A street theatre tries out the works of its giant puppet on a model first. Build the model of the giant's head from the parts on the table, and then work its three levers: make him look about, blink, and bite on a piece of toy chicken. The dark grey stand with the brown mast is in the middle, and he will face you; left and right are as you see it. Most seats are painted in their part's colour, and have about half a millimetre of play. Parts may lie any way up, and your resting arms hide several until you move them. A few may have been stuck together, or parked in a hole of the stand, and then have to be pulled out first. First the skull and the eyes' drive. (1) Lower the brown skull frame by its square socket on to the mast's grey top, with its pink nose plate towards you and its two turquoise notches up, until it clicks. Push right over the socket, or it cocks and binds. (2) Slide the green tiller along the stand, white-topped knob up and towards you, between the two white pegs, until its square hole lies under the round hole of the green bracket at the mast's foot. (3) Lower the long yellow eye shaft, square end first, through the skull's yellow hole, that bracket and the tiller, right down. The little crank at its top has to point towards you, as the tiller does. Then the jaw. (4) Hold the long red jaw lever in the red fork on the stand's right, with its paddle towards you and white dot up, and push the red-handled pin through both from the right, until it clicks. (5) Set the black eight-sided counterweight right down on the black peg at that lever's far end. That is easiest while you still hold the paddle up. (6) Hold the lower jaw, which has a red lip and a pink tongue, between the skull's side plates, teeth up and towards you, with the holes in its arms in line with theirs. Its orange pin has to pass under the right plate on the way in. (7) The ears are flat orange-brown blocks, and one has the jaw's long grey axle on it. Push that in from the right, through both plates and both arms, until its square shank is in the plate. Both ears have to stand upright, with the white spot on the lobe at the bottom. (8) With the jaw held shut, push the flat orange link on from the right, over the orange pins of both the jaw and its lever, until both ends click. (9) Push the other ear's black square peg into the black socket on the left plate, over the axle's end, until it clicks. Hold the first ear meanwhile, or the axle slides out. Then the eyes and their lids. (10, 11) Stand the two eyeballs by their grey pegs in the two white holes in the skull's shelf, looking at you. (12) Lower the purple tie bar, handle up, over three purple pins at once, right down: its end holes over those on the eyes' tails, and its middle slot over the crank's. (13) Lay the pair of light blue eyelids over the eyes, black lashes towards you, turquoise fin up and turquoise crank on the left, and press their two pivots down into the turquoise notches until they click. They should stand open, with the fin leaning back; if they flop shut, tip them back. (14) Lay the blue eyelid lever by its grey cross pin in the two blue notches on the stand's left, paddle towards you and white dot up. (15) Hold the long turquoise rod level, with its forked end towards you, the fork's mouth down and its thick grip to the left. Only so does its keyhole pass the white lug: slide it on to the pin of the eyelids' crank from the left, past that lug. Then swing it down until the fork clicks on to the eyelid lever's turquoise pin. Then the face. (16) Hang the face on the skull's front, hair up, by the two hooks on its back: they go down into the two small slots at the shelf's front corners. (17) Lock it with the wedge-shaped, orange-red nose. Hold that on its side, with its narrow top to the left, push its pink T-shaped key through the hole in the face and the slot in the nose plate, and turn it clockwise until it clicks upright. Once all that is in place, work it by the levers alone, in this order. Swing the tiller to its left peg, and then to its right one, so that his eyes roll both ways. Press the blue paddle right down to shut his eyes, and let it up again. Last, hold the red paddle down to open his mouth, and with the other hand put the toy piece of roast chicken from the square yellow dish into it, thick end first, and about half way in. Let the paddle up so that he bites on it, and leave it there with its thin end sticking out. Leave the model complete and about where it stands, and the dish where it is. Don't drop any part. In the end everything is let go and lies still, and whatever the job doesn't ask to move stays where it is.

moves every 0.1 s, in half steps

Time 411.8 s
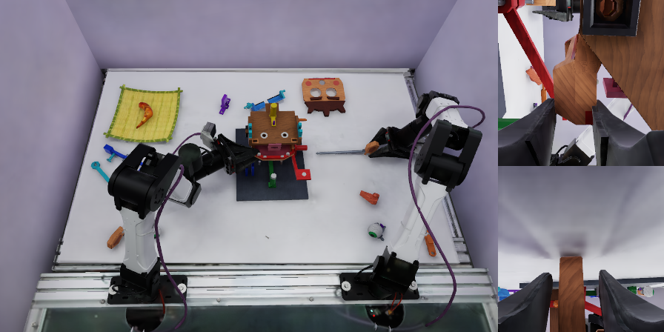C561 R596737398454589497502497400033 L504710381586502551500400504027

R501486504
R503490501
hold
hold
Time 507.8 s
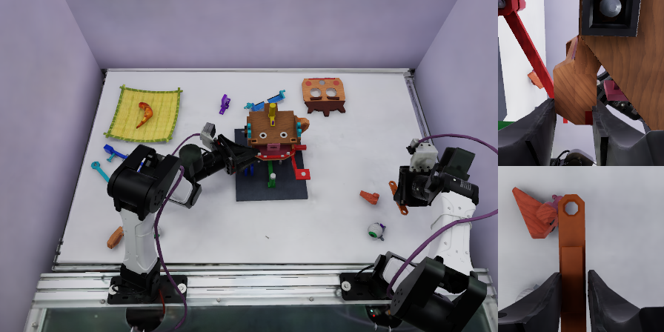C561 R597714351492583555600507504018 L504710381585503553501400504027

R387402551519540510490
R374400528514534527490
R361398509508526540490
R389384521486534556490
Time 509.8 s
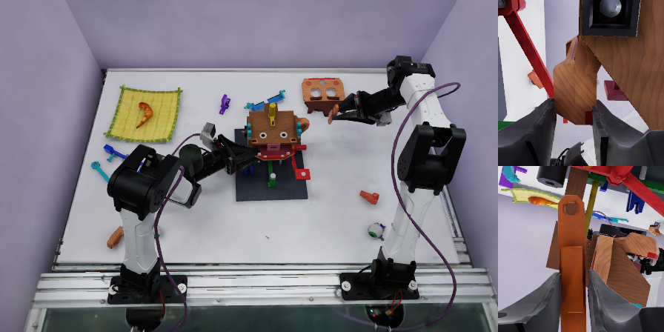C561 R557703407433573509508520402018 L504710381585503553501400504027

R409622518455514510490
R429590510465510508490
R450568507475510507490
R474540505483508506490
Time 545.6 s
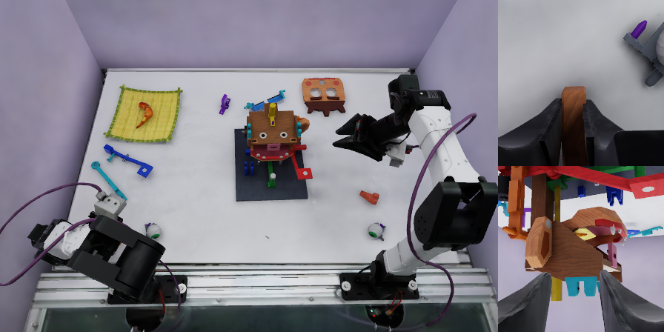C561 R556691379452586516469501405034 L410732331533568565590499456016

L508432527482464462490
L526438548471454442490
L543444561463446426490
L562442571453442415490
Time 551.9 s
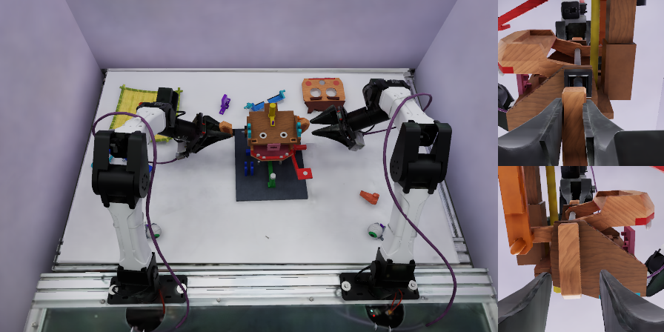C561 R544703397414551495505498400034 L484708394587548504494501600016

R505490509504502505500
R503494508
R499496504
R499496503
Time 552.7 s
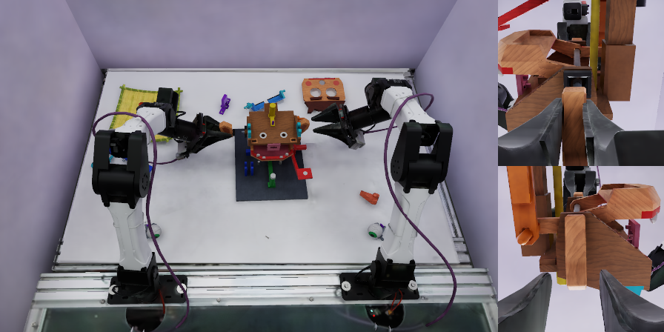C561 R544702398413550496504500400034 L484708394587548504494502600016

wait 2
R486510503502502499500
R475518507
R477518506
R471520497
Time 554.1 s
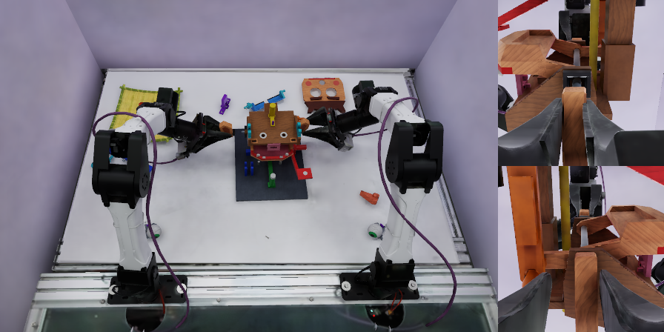C561 R537708400413550498503501400034 L484708395588548504494501600016

R479500484
R482494485
R487488488
R493484487
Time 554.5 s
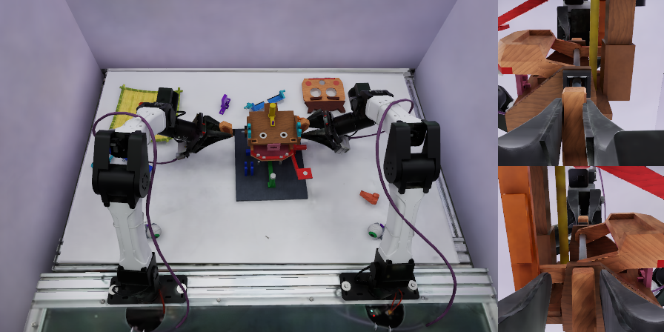C561 R535710399413550497503499400034 L484708395588548504494501600016

R496482489
R497482486
R497482486
R496484489
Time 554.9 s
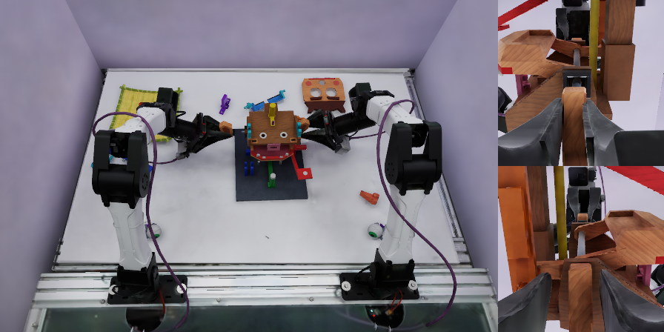C561 R535709398413550498502500400034 L484708395588548504494501600016

R497490492
R496500495
R499506498
R500506500
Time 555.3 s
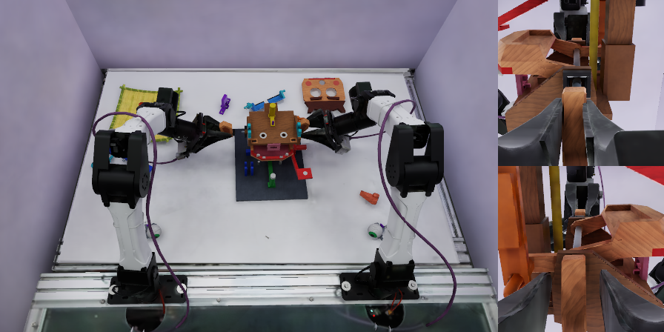C561 R535707397413550498502500400034 L484708395588548504494501600016

R501504502
R501504502
R501504502
R501504502
R501504502
R501504502
R501504502
R501504502
R501504502
R501504502
R501504502
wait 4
R501502502500498500465
R500500500500500500465
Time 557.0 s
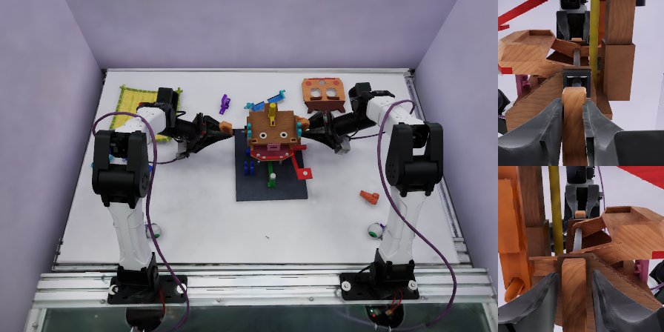C561 R535708397413550497503499400019 L484708395588548504494501600016

R501498502500500500477
R501498502502500499485
R501498502500500500485
R501498502500500500485
hold
R499498503
R499498504
R499498503
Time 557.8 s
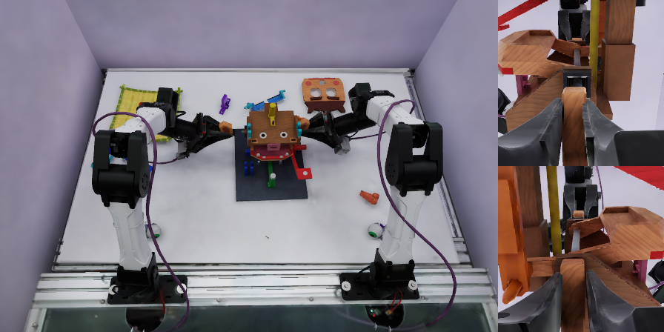C561 R535708397413550497503499400016 L484708395588548504494501600016

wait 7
R502500499
R503500497
R503500497
R502500495
R502500493
R503500490
R503502490
R502502489
R502502487
R502502487
R502502487
R502502487
R502502487
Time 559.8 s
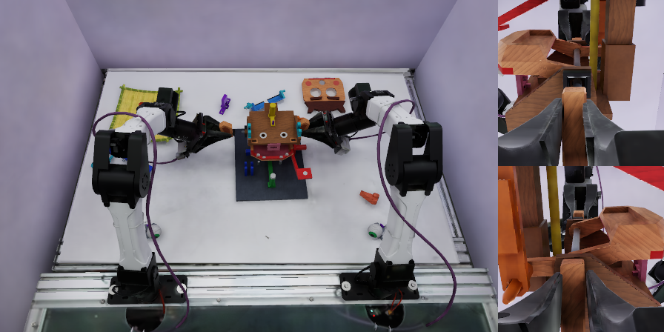C561 R535708397413549497503499400016 L484708395588548504494501600016

R500500500
R500500500500500500490
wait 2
L503500501
L508500504
L510498503
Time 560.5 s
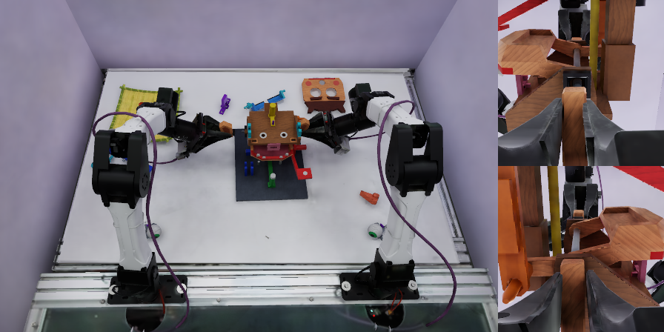C561 R535708397413549498503500400016 L484708395588548504494501600016

L512498504
L514498503
L517498500
L513498502
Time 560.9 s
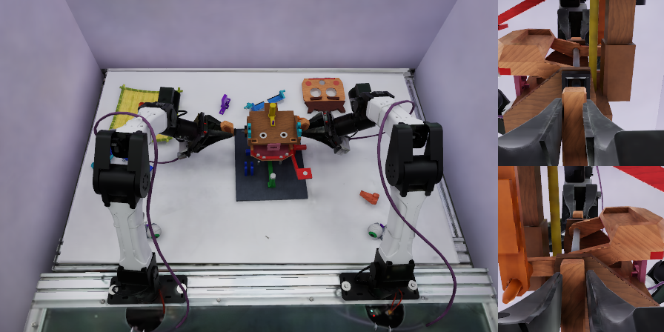C561 R535708397413549498503500400016 L485707395588548505494501600016

L509500501
L506500500
L504500501
L504500501
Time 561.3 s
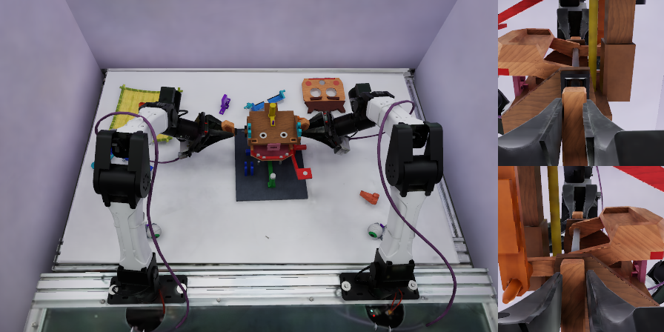C561 R535708397413549498503500400016 L485707395588548505494501600016

L504500501
L504500499
hold
hold
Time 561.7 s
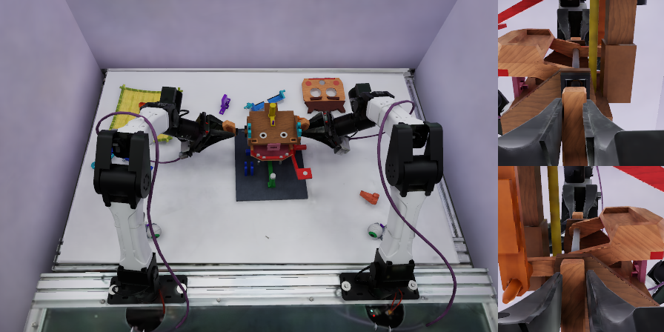C561 R535708397413549498503500400016 L486707395588548504494501600016

hold
hold
L502500499
L504498501
L508498499
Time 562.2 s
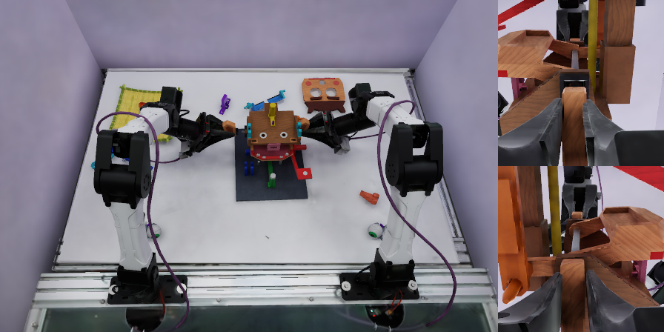C561 R535708397413549498503500400016 L486707395587548505494501600016

L509498501
L511500500
L511500500
L509500501
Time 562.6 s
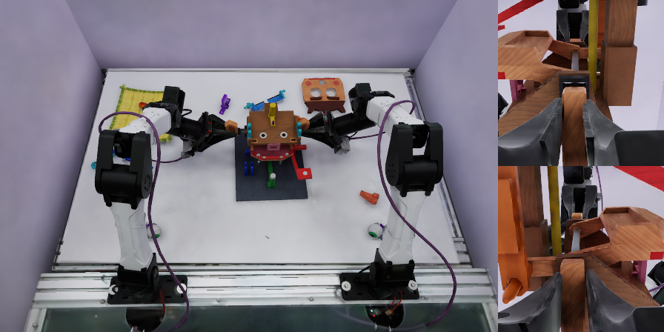C561 R535708397413549497503500400016 L488707395587548504494501600016

L510500499
L510500499
L509502497
L507502495
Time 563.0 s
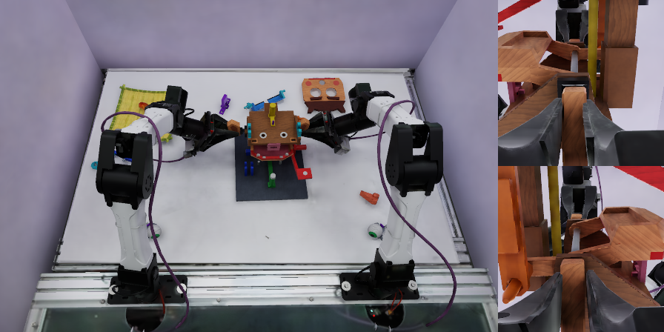C561 R535708397413549497503500400016 L489707396587548505494501600016

L503502497
hold
hold
hold
hold
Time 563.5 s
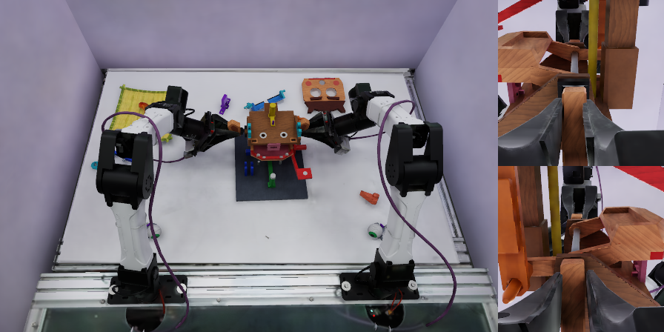C561 R535708397413549497503500400016 L490707396587548504494501600016

hold
L506500498
L509500501
L513500500
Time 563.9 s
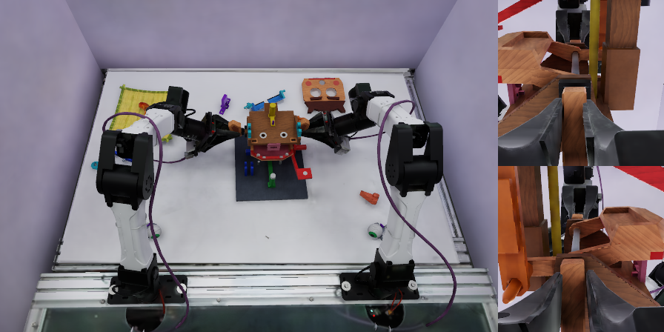C561 R535708397413549497503500400016 L490707395587548505494502600016

L515500501
L509500501
L509500501
L507500502
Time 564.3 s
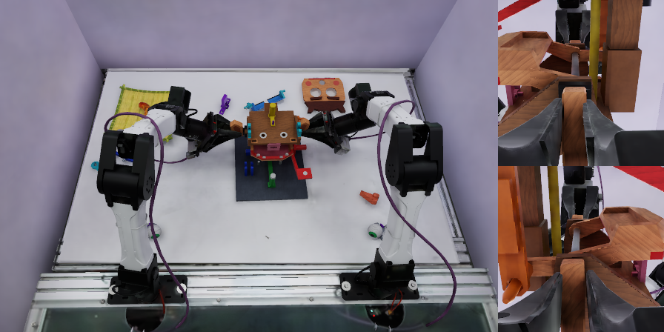C561 R535708397413549497503500400016 L491707395588548505494502600016

L505500502
L505500502
L505500502
L505500502
L505500502
L504500501
L504500499
L504500499
L505500496
L504500494
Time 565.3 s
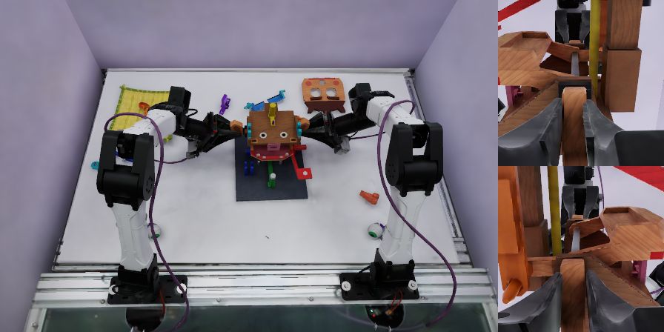C561 R535708397413549497503500400016 L491707395587548505493502600016

L504500494
L500500500
hold
L499500498
hold
R492498496499498503490 L505498496501504497490
R485496493 L512494492502506495490
R480494490499496504490 L517492489502508495490
R480492490498496505490 L523490487504510492490
R477492489498494505490 L527488486504510492490
R474490488498494507490 L529488485504512492490
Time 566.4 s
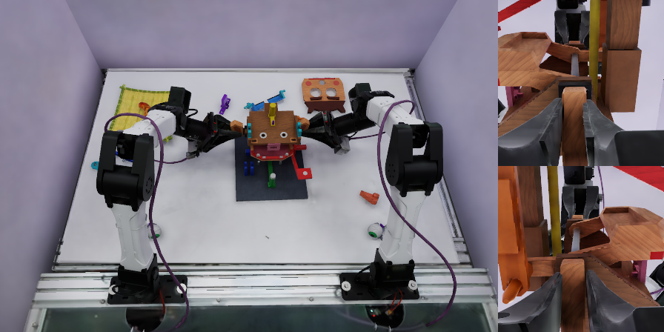C561 R535708397413549497503500400016 L491707395587549505493501600016

R474490488498494507490 L529488485504510492490
R476490487498494507490 L524488485501510491490
R481492490498496505490 L517490489502508493490
R487494492 L514492491500506494490
R490496495499498503490 L510494492501506496490
R494498496 L507496495499504496490
R500498500498500501490 L501498497499502496490
R503500501498502501490 L499500498499500498490
hold
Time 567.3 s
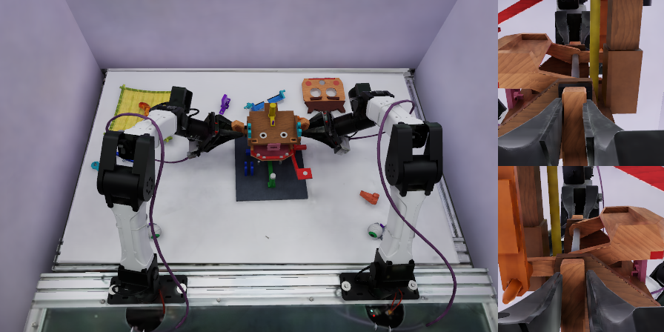C561 R535708397413549497503500400016 L492707395587549506493500600016

hold
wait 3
L497500497
L496500495
L500500500
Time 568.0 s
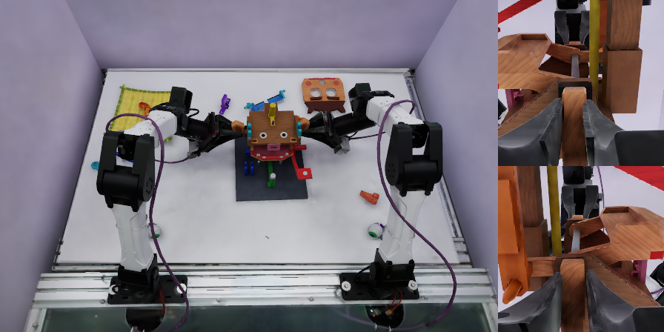C561 R535708397413549497503500400016 L492707395587549506493500600016

L500500500500500500490
L497500499
hold
R501500497
hold
R502500495
R500500500
hold
R502500499
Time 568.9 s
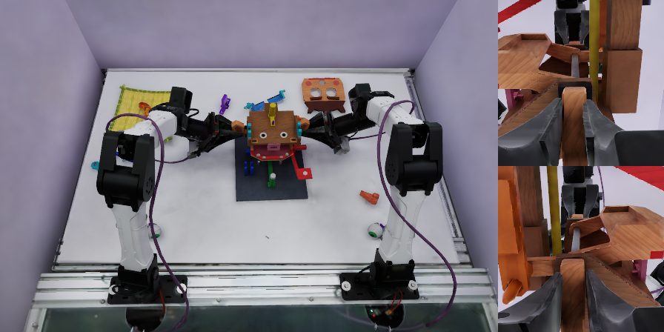C561 R535708397413548497503500400016 L492707395587549506493500600016

R503500497
R505500496
R505498496
R505500496
R506500494
R508500493
R507500491
R500500500
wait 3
R500500500500500500518 L500500500500500500518
R500500500500500500518 L500500500500500500518
R500500500500500500517 L500500500500500500517
R501504497
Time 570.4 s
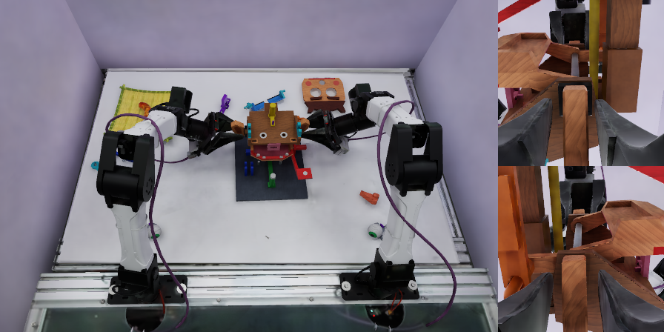C561 R535708398412547497502498400032 L492707395587548506493500600033

R503506497
R503506497
R501506497
R502506499
R502506499
R502506499
R502504499
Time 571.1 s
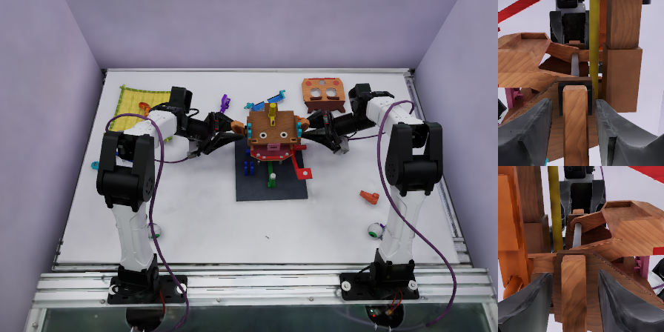C561 R535708397412547497503499400032 L492707395587548506493500600033

R502504499
R502504499
hold
hold
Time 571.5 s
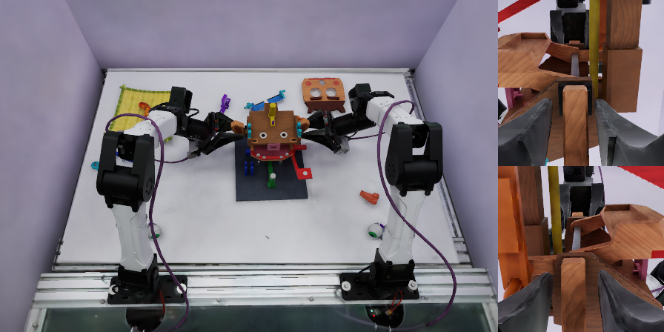C561 R535708397412548497503500400032 L492707395587548506493500600033

hold
hold
hold
R515492495498498501500 L482502492498502501500
R528484488496498499500 L464504483498506501500
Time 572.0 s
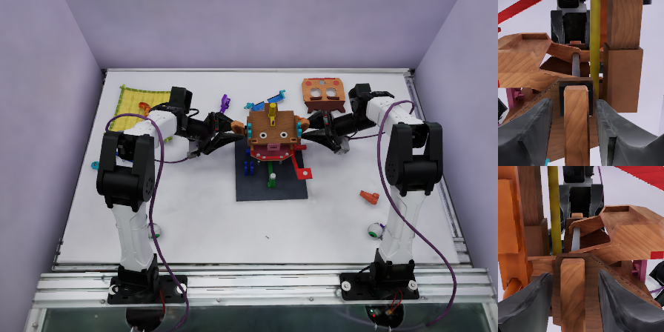C561 R535708397412548497503500400032 L492707395587549506493500600033

R541476485494496500500 L446504479498506501500
R550468491494498500500 L429500481
R559472498492500494500 L416500492503502501500
R566484502488504490500 L410502498508504504500
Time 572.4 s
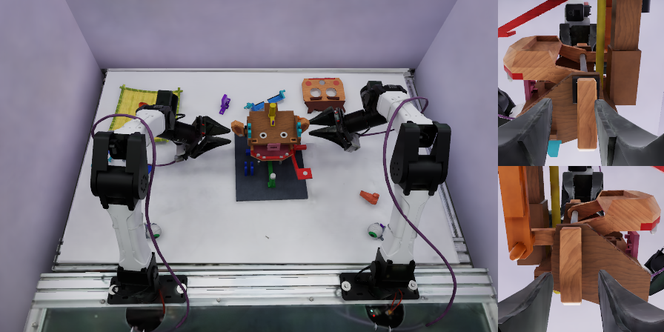C561 R543704397413549498503501400032 L481709392586550505494501600033

R566482489481512471500 L442502487521516512529
R565476473476518456500 L473506473532528518529
R556450444481528441500 L500518451542544529521
R548412421490536431500 L509524437550554537500
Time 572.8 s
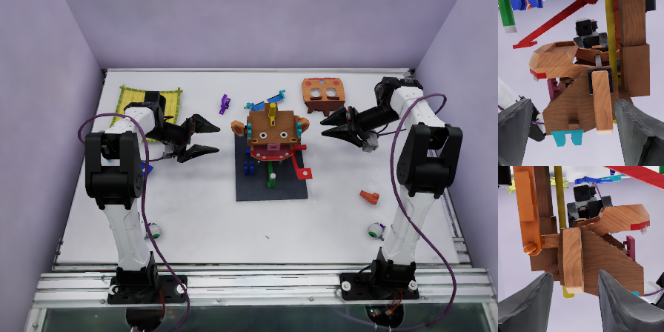C561 R552702395424565500496495400032 L476710389583555503505487599062

R539412407495544434500 L505522426558566543500
R533436409497548439500 L500520417563574545500
R524484432492544454500 L487522409566584547500
R516516456490536467500 L476528404564590549500
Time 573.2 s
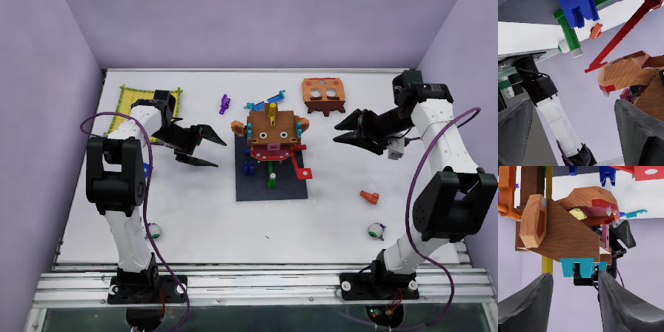C561 R556688380445582514478502403032 L477712378572570496540463584062

R512524487491526480500 L465538398560598549500
R511518500493518487500 L455544393556602550500
R507508508497512492500 L444548392551606548500
R504502505501508496500 L435548396549608546500
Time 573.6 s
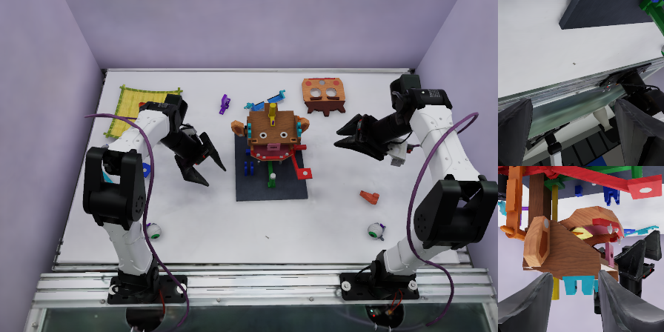C561 R557691379452586515471501404032 L474716362553584489579456544062

R501502504501506497500 L425544404543610544500
R499500503499506498500 L418542408541614543500
L411540417536616542500
L407536423532618542500
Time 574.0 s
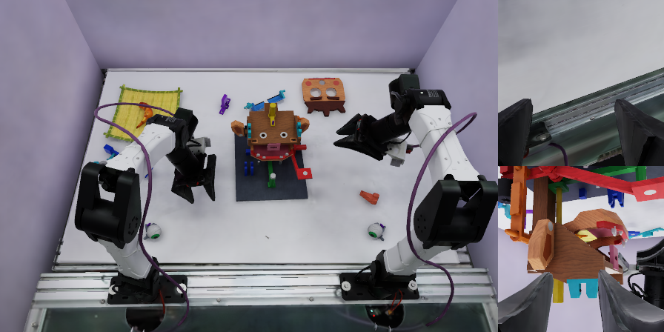C561 R557692379453587516469501405032 L465721348531594485594467490062

R499496498 L402530435528618541500
L399526445524618542500
L396520454517620543500
L397514461514620544500
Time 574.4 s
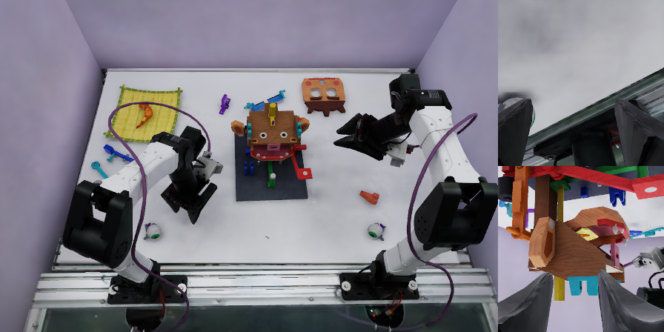C561 R557691379453587517468501405032 L454724338508599487578485439062

L399508468509616543500
L405504472507612542500
L413502478502602540500
L421498486500594540500
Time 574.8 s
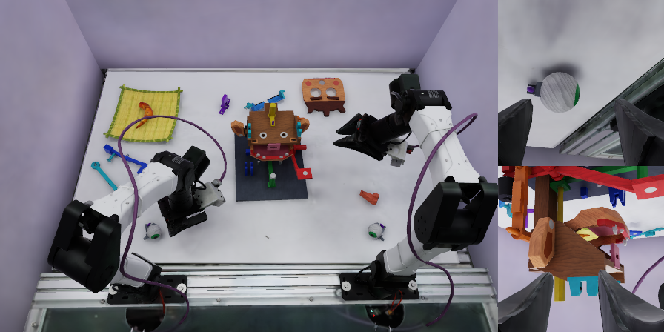C561 R557691379453587517468501405032 L444725332489599493539497408062

L436498493498574535500
L448496497498558530500
L463496503497538522500
L472494504498522518500
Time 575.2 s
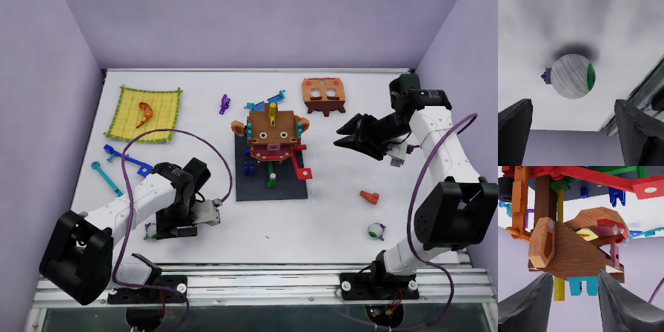C561 R557691379453587517468501405032 L439726331480598497514500401062

L478494504499514515500
L482496502499508515500
L481496500498506513500
L483496500498506513500
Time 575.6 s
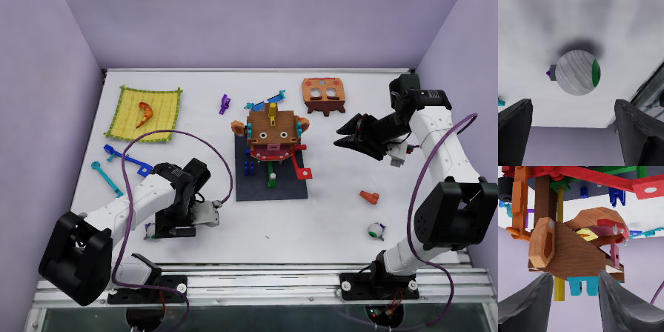C561 R557691379453587517468501405032 L438725332479598499511501401062

L485498499498504511500
L489500498497502510500
L492500496496500506500
L497502497
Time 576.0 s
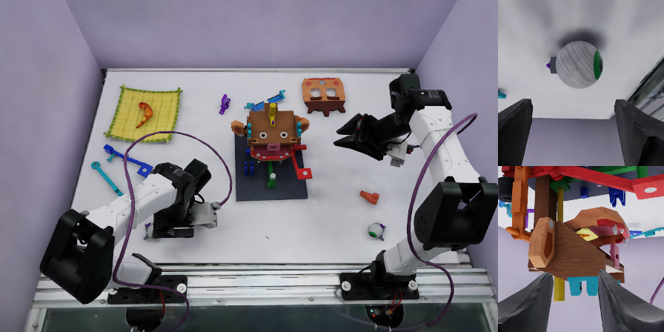C561 R557691379453587517468501405032 L436725332474596498509501400062

hold
hold
hold
L497518503498504494500
L492532507496508489500
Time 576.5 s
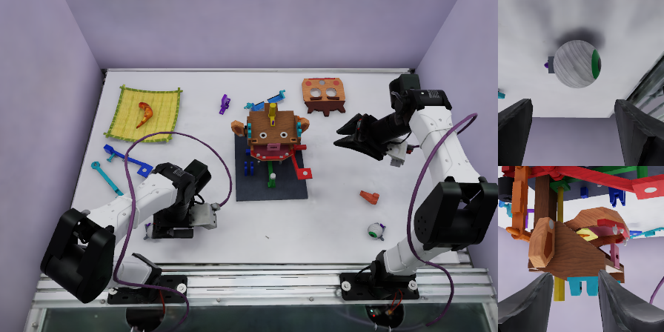C561 R557691379453587517468501405032 L435726331473596497508499400062

L494534508498508488500
L498536511500506487500
L505532513504504488500
L504530511502502489500
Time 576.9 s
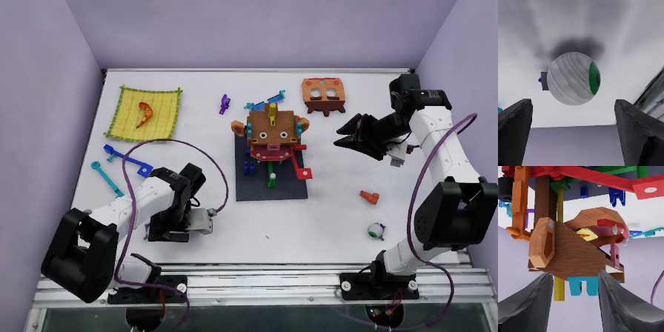C561 R557691379453587517468501405032 L433730331474596495504496400062

L503528509503498490500
L506526511503498490500
L507526508504498492500
L506524506504498492500
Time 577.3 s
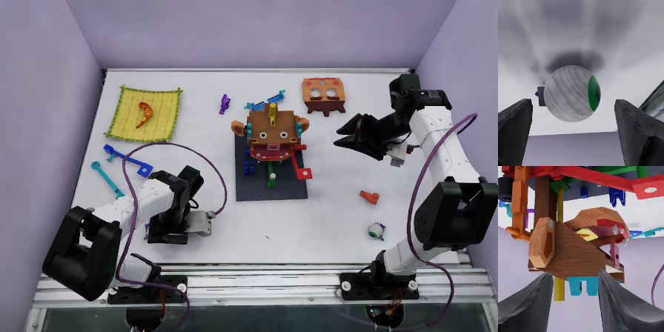C561 R557691379453587517468501405032 L432733330474596495504495400062

L505524507504496492500
L504522505502496493500
L505518507502496493500
L507512508504496492500
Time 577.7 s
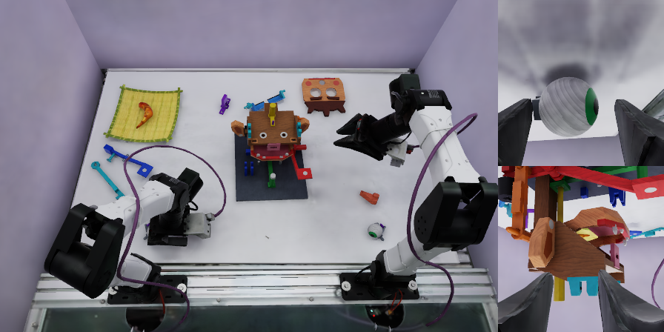C561 R557691379453587517468501405032 L431736330474596494504495400062

L508508510504496492500
L507506508504496492500
L507506508504496492500
L507506508504496492500
